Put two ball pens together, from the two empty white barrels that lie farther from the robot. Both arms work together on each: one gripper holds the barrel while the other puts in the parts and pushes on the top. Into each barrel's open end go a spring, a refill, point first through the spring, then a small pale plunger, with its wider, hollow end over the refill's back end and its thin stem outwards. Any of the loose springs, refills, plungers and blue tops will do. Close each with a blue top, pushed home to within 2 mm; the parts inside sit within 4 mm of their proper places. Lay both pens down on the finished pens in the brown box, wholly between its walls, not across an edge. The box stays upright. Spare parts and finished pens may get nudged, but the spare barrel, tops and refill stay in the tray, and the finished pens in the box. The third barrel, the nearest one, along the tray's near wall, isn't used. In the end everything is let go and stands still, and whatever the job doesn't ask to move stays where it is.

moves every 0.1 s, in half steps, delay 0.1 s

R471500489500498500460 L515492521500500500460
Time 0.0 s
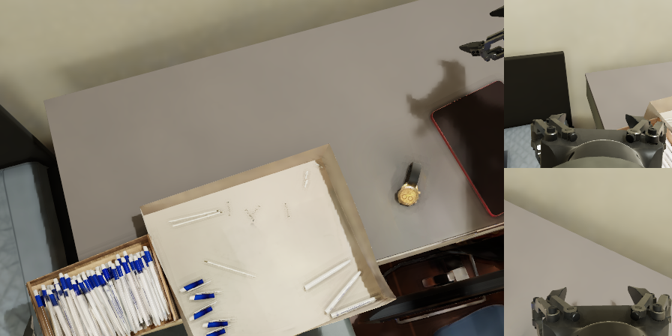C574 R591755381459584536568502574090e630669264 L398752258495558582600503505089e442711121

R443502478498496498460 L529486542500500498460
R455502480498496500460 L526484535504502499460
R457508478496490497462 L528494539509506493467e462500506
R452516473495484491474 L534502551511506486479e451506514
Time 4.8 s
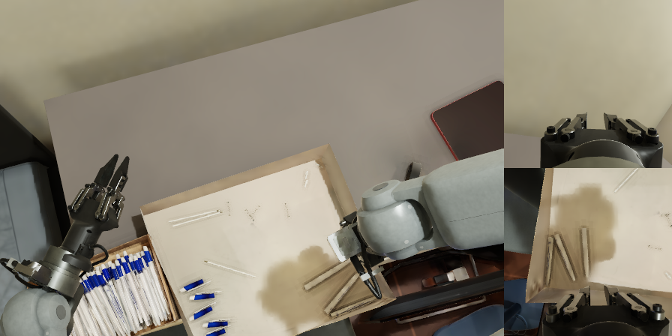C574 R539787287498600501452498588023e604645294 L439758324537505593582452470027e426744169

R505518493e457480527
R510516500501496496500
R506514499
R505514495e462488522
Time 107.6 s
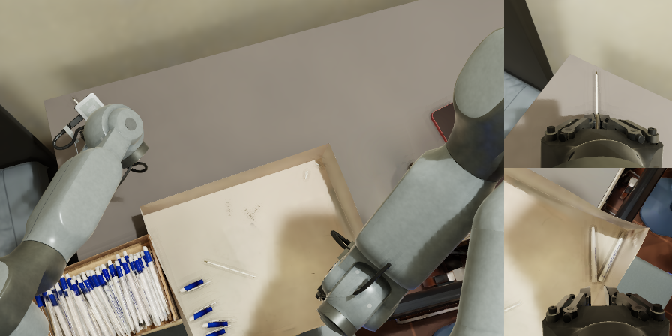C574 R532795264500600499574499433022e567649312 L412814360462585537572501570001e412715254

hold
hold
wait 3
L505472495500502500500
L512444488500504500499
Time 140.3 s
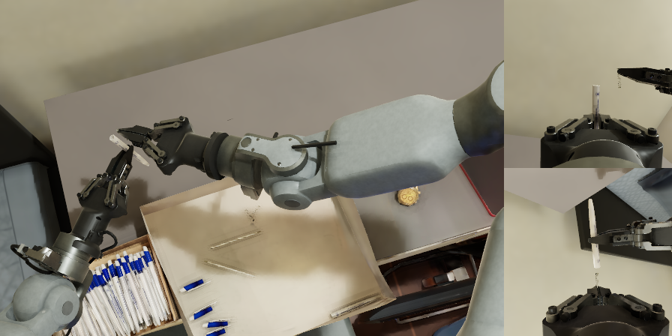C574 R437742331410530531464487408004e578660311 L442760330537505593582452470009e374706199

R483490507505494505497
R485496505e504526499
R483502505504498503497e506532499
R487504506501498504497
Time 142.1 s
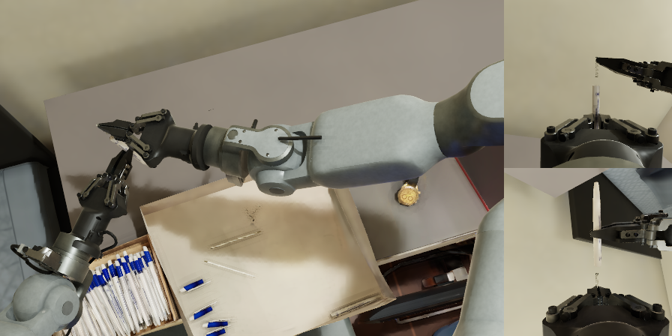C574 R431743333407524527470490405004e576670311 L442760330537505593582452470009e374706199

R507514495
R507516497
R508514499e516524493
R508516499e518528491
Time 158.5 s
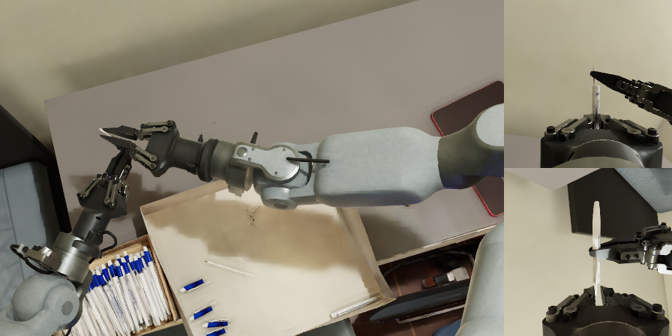C574 R430748332405513528471492405012e583691305 L442760330537505593582452470009e374706199

R500500502500500500488
R502502502500500500495
hold
hold
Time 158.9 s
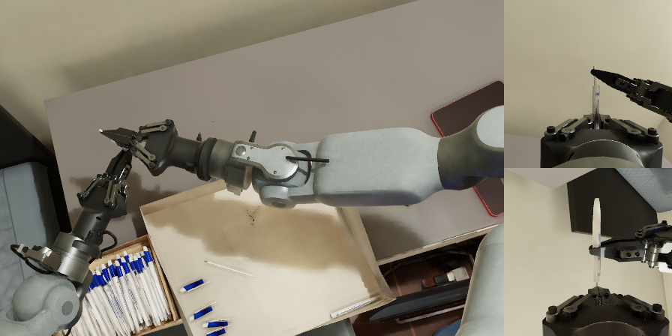C574 R430748332405513528471492405001e583691305 L442760330537505593582452470009e374706199

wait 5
R495488503
R489478506
R489472506503500507500
R491470503505500515500
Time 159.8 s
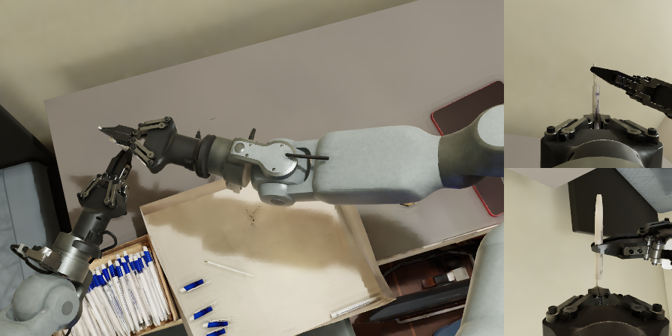C574 R430745334405511528471492405001e583692305 L442760330537505593582452470009e374706199

R494488499504500511500
R496500497e501516494
R496498497500500500514e503510494
R498496498498500500512
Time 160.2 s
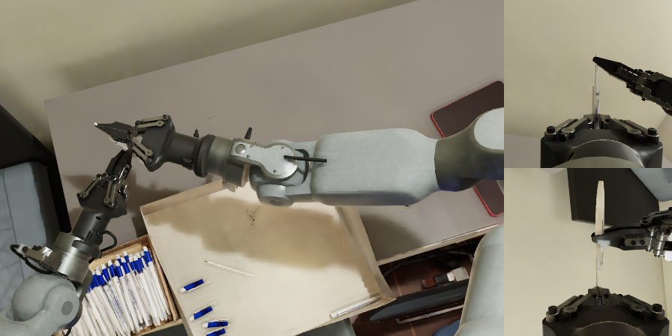C574 R429744334404506529471492405003e583693304 L441760330537505593582452470009e374706199

R498496498500500500508
R497496495
R497496495
R497498495
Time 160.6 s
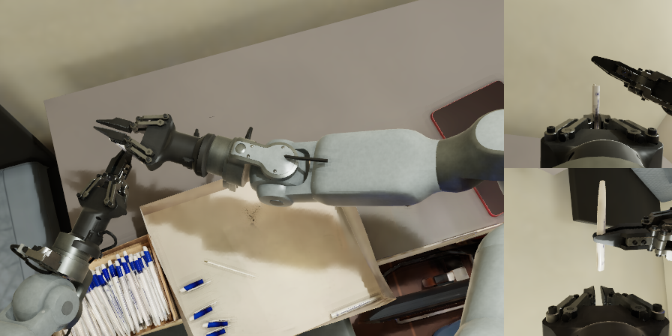C574 R429743334405507529471492405012e583694304 L441760330537505593582452470009e374706199

hold
hold
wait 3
R504510499497500495500
R507516497495500491500
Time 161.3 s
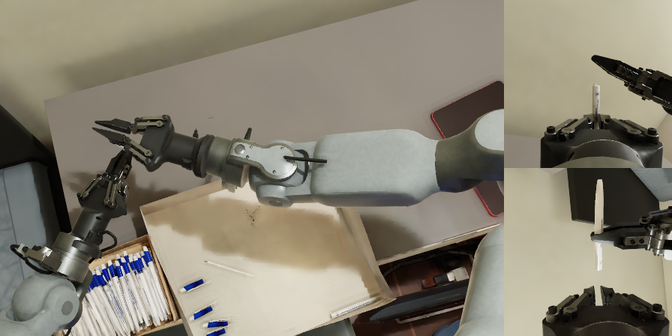C574 R429744333405508529471492405012e583693304 L441760330537505593582452470009e374706199

R509514497496500489500
R506508501497500493500
R506506501497500495500
R508512499497500493500
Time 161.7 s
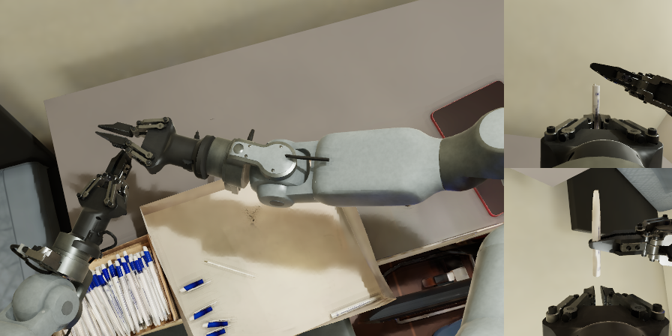C574 R430747333405514528470491405012e584692304 L441760330537505593582452470009e374706199

R509514497497500491500
R508514499495500491500
R506506501497500495488
R504500503500500498488
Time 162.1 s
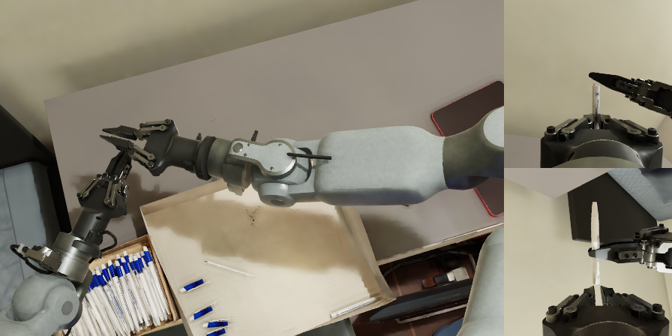C574 R431749332406519528470490405005e584691304 L441760330537505593582452470009e374706199

R502502500500500498495
hold
hold
hold
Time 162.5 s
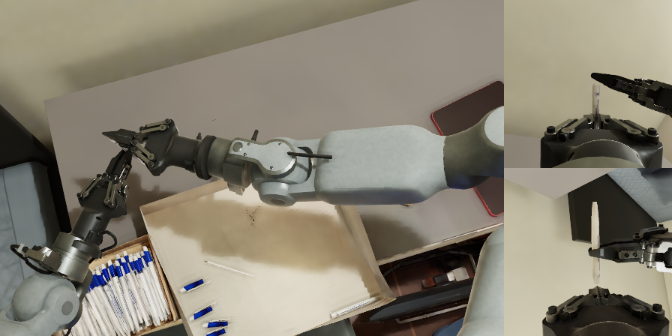C574 R431749332406520528470490405000e584691304 L442760330537505593582452470009e374706199

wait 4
R495484503503500507500
R489470506506500513500
R486466510505500515500
R483466505505500515500
R489480502505500509500
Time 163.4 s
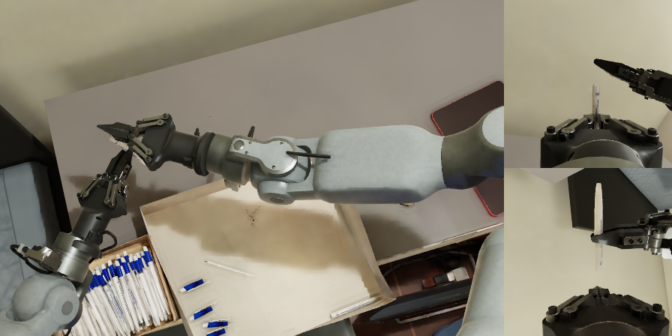C574 R429742334405509529471492405000e584691304 L442760330537505593582452470009e374706199

R496498499
R504512499
R507518495e506526487
R507522493500500502500e509530485
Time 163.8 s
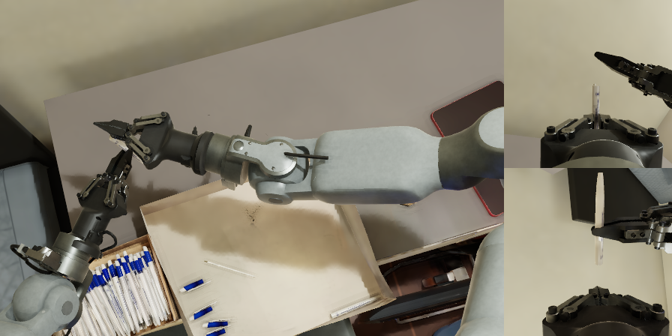C574 R429743333404508528471492405000e584693304 L442760330537505593582452470009e374706199

R506514499
R506512499
R504510499
R507514497
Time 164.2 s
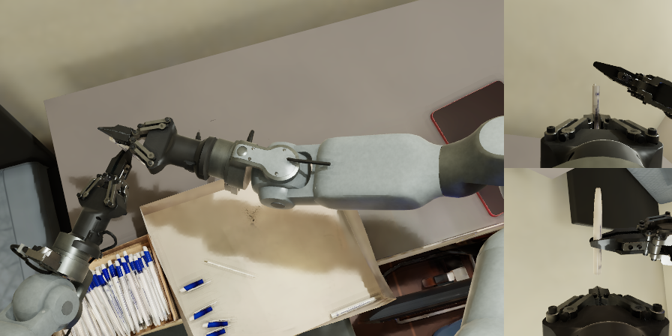C574 R430745333404507529471492405000e585697302 L442760330537505593582452470009e374706199

R507516497502500502500e506524487
R505514497e507526485
R504510501
hold
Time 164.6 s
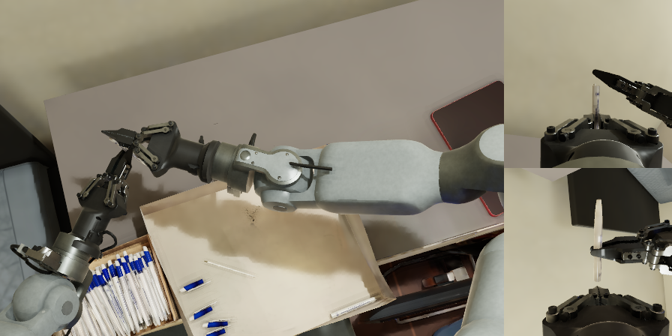C574 R431748332404506529471492405000e585699300 L442760330537505593582452470009e374706199

R500500500500500500514
R500500500500500500512
R500500500500500500509
hold
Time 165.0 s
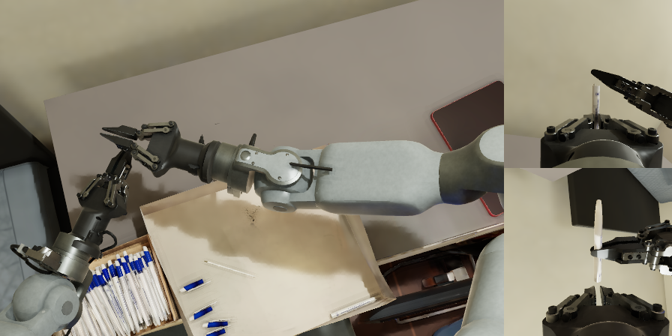C574 R431748332404506529471492405011e585700300 L442760330537505593582452470009e374706199

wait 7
R496498501
R489496502
R485492504
R489492502
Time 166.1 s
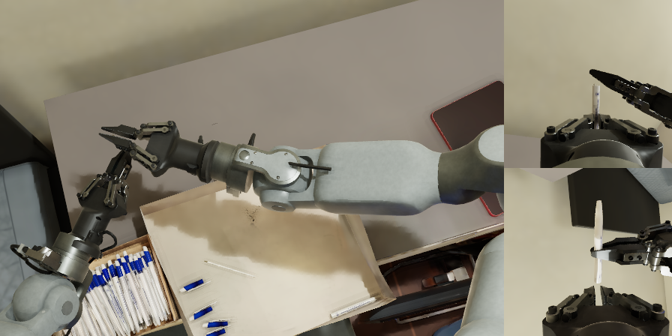C574 R430748332404507529471492405011e585700300 L442760330537505593582452470009e374706199

R495494503e501510496
R497498504e501510494
R500500502500500502489
R500500500500500500489
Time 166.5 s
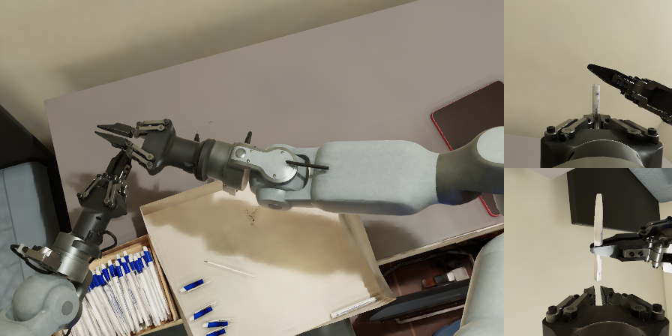C574 R429747333404506529471492405005e585701300 L442760330537505593582452470009e374706199

R498498500500500500495
hold
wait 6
R498494502
R495490503
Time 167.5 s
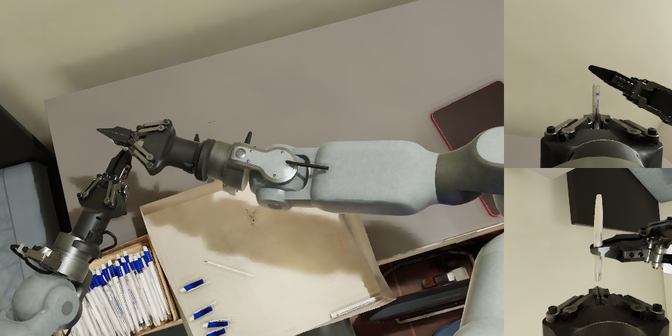C574 R429747333404506529471492405000e584702300 L442760330537505593582452470009e374706199

R497480504504502513500
R502476502506502523500
R504500499504502513500
R502510498e502520488
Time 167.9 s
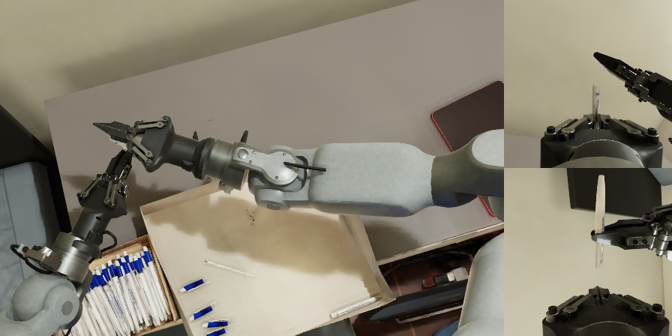C574 R429743334405496529471492405000e584704299 L442760330537505593582452470009e374706199

R500502500500500500514e504514490
R502502500498500500512
R502504500498500500509
R504504501
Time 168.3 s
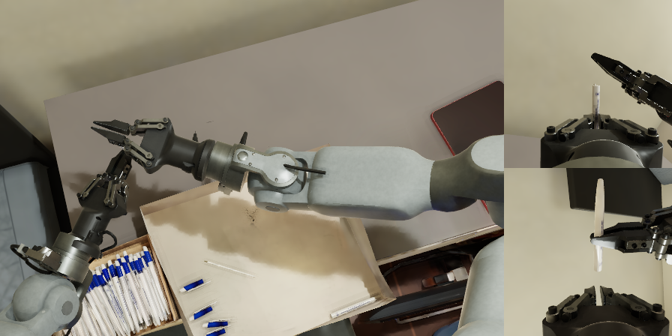C574 R428743334405496529471492405011e584705298 L442760330537505593582452470009e374706199

hold
hold
hold
hold
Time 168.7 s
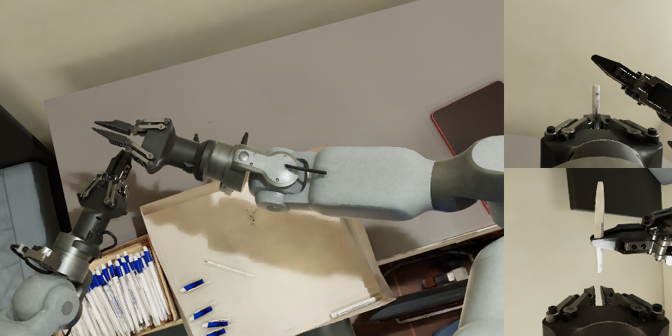C574 R429743333404496529471492405011e585705297 L442760330537505593582452470009e374706199

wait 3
R513492498
R527484495
R546484490502500498500
R557486488503500494500e559484474
R554496491509496481500e561470478
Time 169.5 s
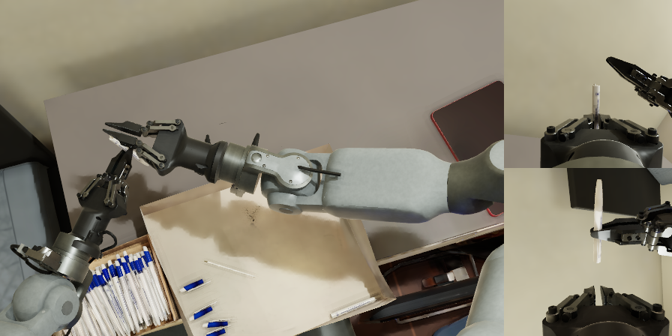C574 R436741331404497529471494404011e591701296 L442760330537505593582452470009e374706199

R548502494513492472500
R540498501515490470500
R538496501517490471500
R539500499518490469500
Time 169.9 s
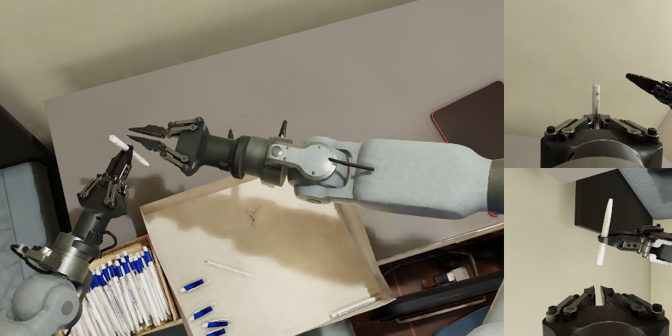C574 R445743330404516523478508403011e601693293 L442760330537505593582452470009e374706199

R537502498516488468500
R537502498516488468500
R536504500518488469500
R537504498515488470500
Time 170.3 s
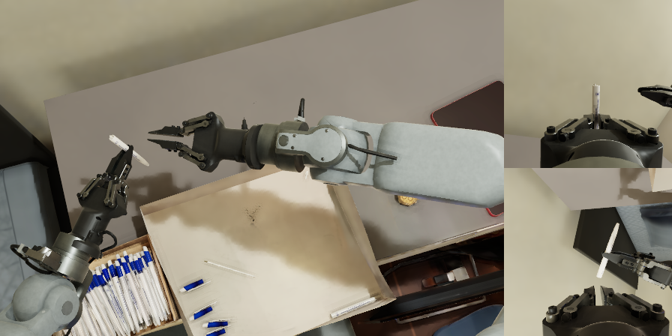C574 R453746329409537517491523403011e606684293 L442760330537505593582452470009e374706199

R536506500515488470500
R537508498516488468500
R537510498514488468500
R535508498513486470500
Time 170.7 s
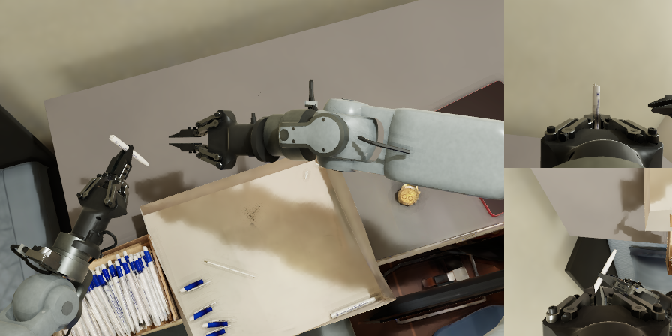C574 R461750328419557514506532406011e607678293 L442760330537505593582452470009e374706199

R535510500515486470500
R537514498516486468500
R535514496514484468500
R533514496511484469500
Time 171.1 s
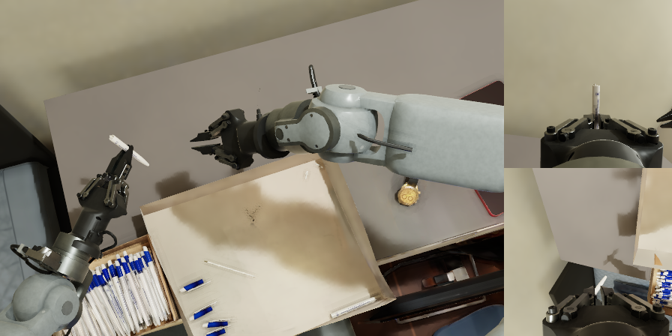C574 R470754328433573512524537410011e606672295 L442760330537505593582452470009e374706199

R535516498513484470500
R537520496513484470500
R538522494511484469500e469448525
R539524495512482468500e463438526
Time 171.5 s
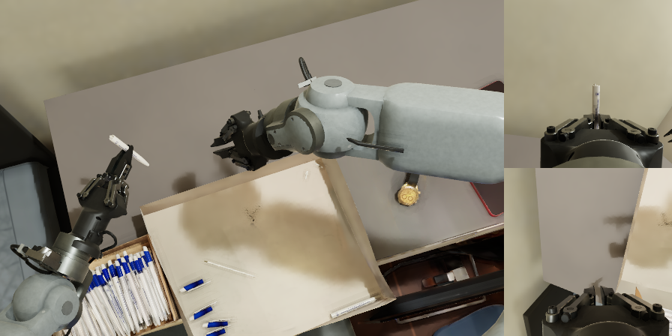C574 R479759327449585512542537417011e602666299 L442760330537505593582452470009e374706199

R541522499514480468500
R541524499513482470500
R543530495512482468500e449438524
R544534493512480468500e437428526
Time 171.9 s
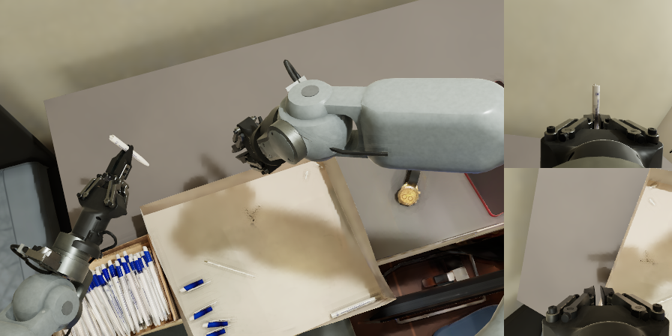C574 R489765326469594514560531426011e595656303 L442760330537505593582452470009e374706199

R547532500514478468500
R549534500513478470500
R549540496511478469500e426446518
R552546493509478469500e413442520
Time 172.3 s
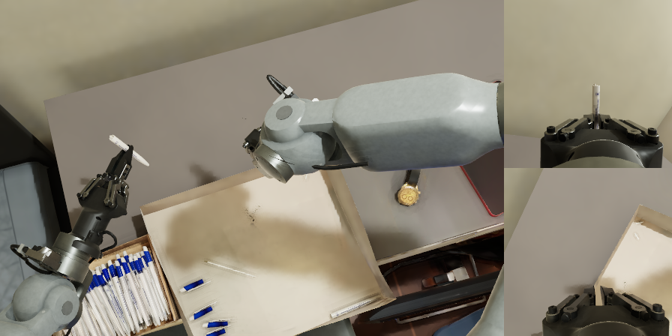C574 R499773326487597519575522438011e583647307 L442760330537505593582452470009e374706199

R553546499511474469500
R551550501513474474500
R549554496512476476500e407476512
R536540492507484483500e412470507
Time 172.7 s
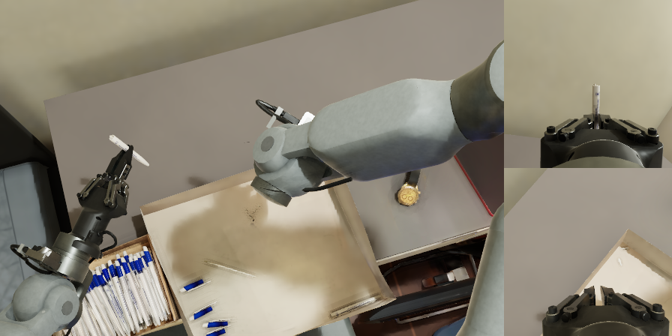C574 R509783326501597526587512452011e568641310 L442760330537505593582452470009e374706199

R535538498507482481500
R534550502511478484500
R533552496509480485500e416508506
R528552491506482487500e408508502
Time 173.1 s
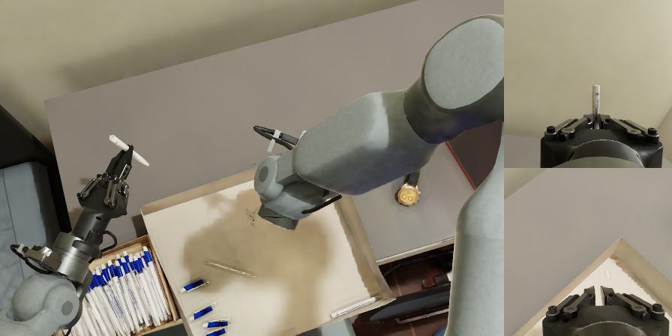C574 R516792325508595532593505464011e554641312 L442760330537505593582452470009e374706199

R520546501510482490500
R519544497508484491500
R517538495503488492500e434518497
R509524497503492496500e430502492
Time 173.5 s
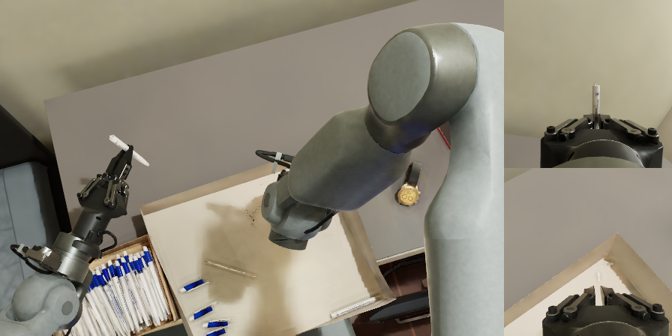C574 R519801325509592537596501473011e542645312 L442760330537505593582452470009e374706199

R504516503505492497500
R504518501503494496500
R504518499e459510493
R502516500e461508493
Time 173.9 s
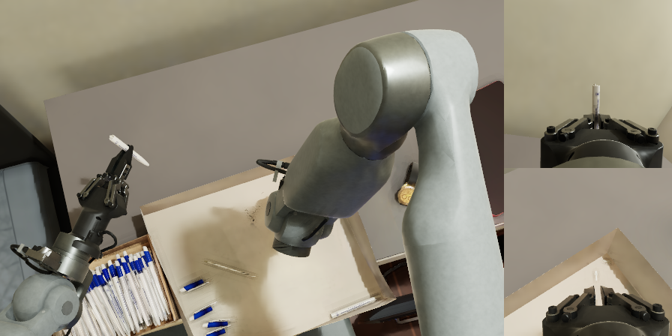C574 R520804325509592539597500476011e534647312 L442760330537505593582452470009e374706199

R499508504e490510500 Le500500500
R500510502502496498500
R500512500
R500514498
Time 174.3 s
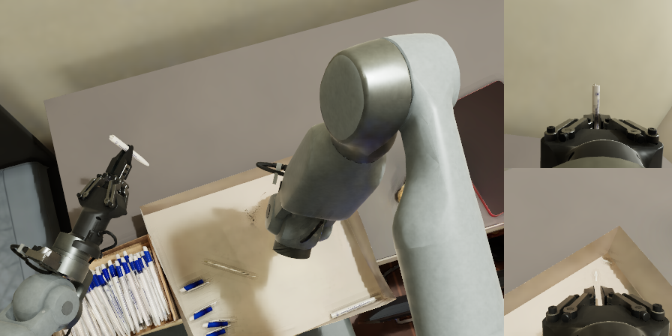C574 R520806325510591540597499478011e531648311 L442760330537505593582452470009e374706199

R500508502
hold
hold
hold
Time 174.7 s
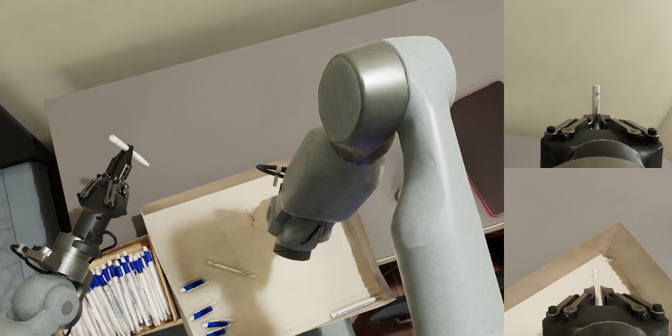C574 R520807325510591540598499478011e531650312 L442760330537505593582452470009e374706199

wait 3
R502508514
R504516525
R508518526
R507514519
R506510513500500500500
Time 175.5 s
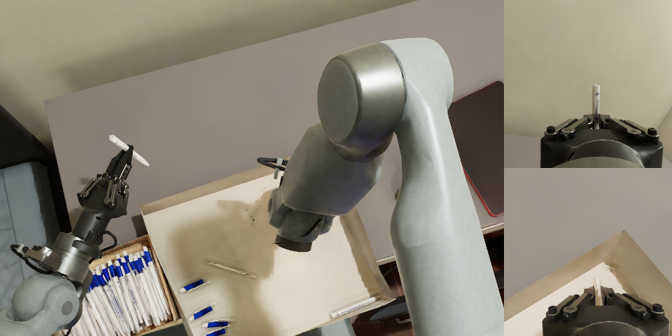C574 R520810330509591540598499479011e531652312 L442760330537505593582452470009e374706199

R503504507e510506504 Le500500500
R502508498
R501514496
R500516498
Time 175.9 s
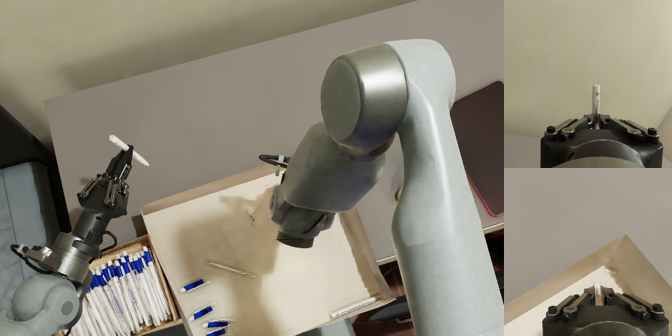C574 R521812331509591541598499479011e532653312 L442760330537505593582452470009e374706199

R500514500
R498510500
R498508498
R498508498
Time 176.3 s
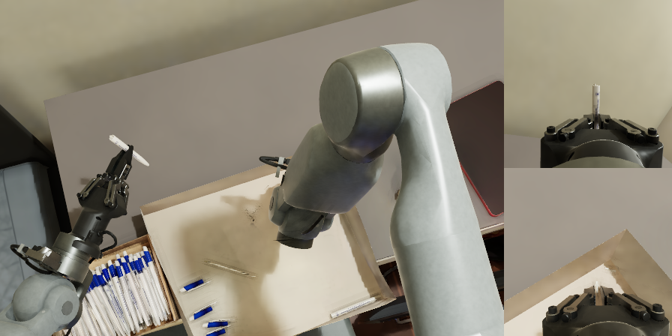C574 R521814331510591540598499479011e531656313 L442760330537505593582452470009e374706199

R498504498
hold
R498502498500498500489
R498502498500500500489
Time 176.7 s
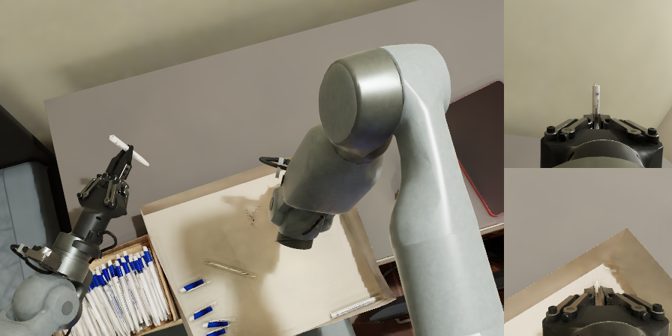C574 R521814331509591541598500479005e531656313 L442760330537505593582452470009e374706199

R500502498500500500495
hold
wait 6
R496470497498502502498
R493438495497504504498
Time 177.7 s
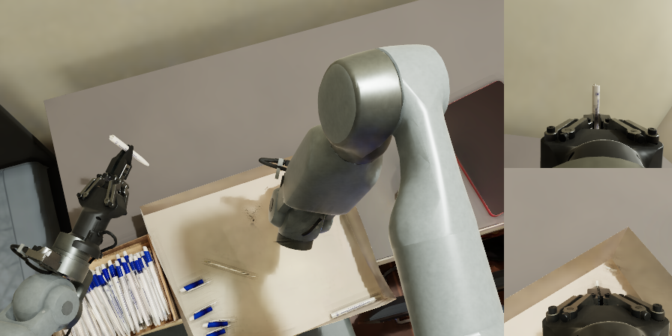C574 R521813330509591540598499479003e532653312 L442760330537505593582452470009e374706199

R483416495494518511498e515408486
R473412489489528518498e533404483
R462410495490530521498
R459412493490532521498
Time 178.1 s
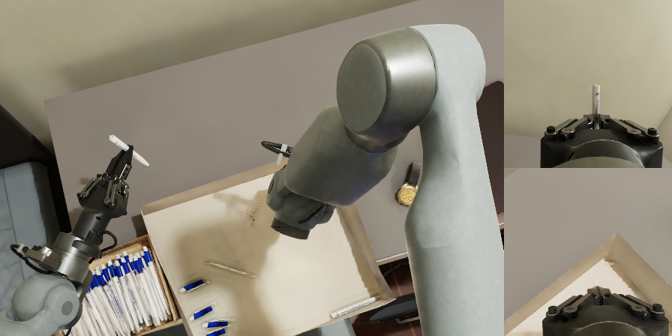C574 R517798327506595532592507463003e538639310 L442760330537505593582452470009e374706199

R453418490488532520498
R449420491488530522498
R444422492488530522498
R444424492488532522498
